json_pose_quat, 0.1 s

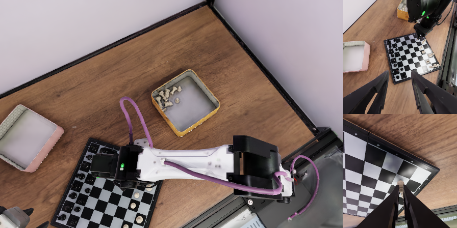R 239 25 43, -1 -1 -100, -40 -92 1, 7. L 258 272 204, 27 -61 -75, -91 -42 1, 43. Camera 152 -9 750, 29 -19 -94, -52 -86 2
{"right": {"position": [0.239, 0.025, 0.043], "rotation": [0.004, 0.979, -0.203, -0.002], "gripper": 0.007}, "left": {"position": [0.258, 0.272, 0.204], "rotation": [0.197, 0.790, -0.500, 0.297], "gripper": 0.043}}

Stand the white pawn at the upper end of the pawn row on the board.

{"right": {"position": [0.240, 0.026, 0.045], "rotation": [0.000, 0.979, -0.204, 0.001], "gripper": 0.001}, "left": {"rotation": [0.198, 0.790, -0.500, 0.296]}}
